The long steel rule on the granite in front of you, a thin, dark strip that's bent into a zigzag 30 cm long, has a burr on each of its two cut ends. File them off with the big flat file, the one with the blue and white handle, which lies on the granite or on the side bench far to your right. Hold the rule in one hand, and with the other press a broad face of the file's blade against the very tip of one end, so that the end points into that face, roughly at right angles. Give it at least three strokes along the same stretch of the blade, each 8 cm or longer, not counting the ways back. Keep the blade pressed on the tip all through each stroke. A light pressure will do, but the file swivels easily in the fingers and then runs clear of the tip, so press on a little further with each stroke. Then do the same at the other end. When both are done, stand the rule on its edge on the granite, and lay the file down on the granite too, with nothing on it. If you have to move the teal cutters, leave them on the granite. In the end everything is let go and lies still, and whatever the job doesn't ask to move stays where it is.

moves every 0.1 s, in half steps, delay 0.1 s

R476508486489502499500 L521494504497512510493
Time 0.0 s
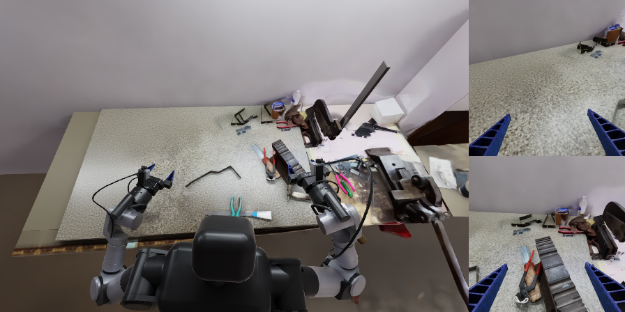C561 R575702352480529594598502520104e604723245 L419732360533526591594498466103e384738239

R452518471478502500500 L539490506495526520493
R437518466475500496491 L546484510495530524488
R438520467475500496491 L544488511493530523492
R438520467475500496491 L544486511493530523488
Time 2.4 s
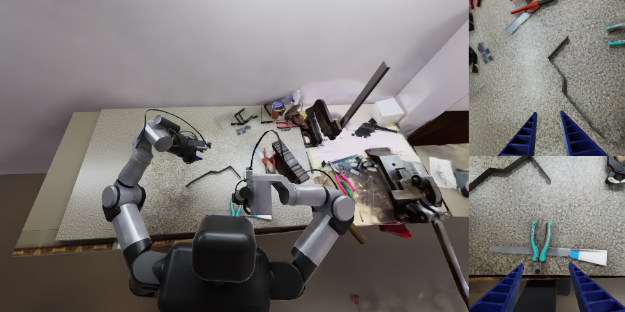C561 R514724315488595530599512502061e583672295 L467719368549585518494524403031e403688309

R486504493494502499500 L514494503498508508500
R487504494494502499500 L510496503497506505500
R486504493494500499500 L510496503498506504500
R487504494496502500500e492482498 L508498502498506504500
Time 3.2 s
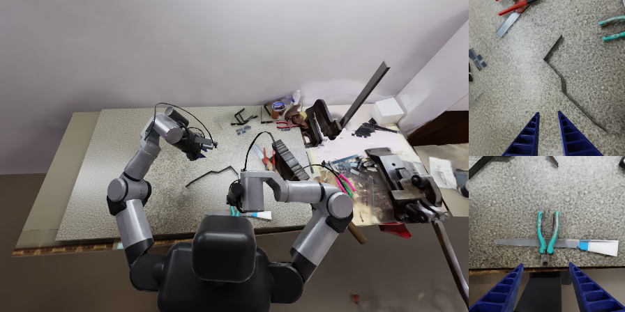C561 R509726313489597522599512500061e579666296 L471717369543589511482521404026e410681312

hold
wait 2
R494530495491502496500
R492560489484504492500
R494554490486504493500
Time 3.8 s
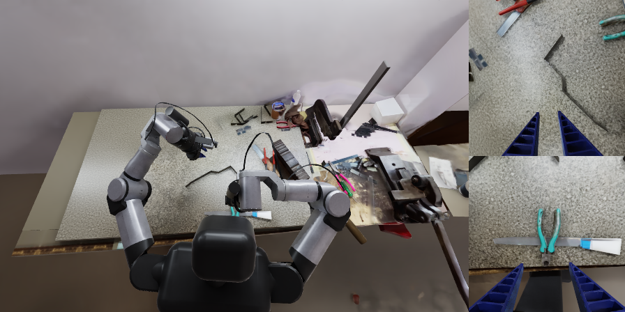C561 R508730312491598519599510498061e577668297 L471717369543590511482521404026e411680312

R496550491487504494500
R493554492487504494500
R494554490487504494500
R496530496492502498500
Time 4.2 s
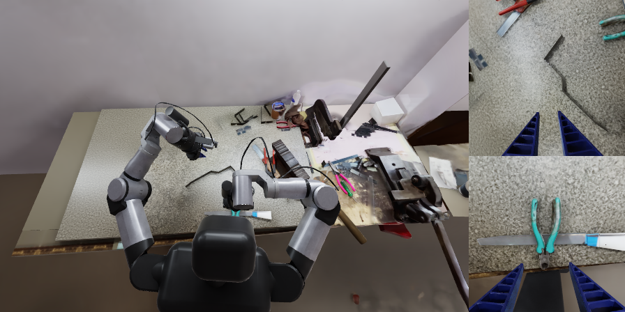C561 R506741310496599509600505495061e573673301 L471717369543590511482521404026e411680312

R497524496494502499500e494500504
R497526496495502497500e489500504
R499526497494502495500
R496522498
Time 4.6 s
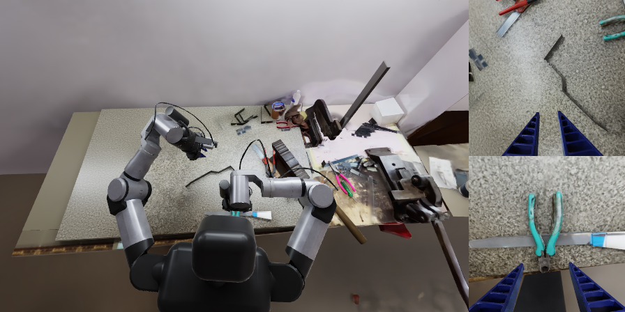C561 R506746309498600505600503494061e571674303 L471717369543590511482521404026e411680312

R499518497496502498500
R497514496
R496514498496500498500
R498514499496500498500
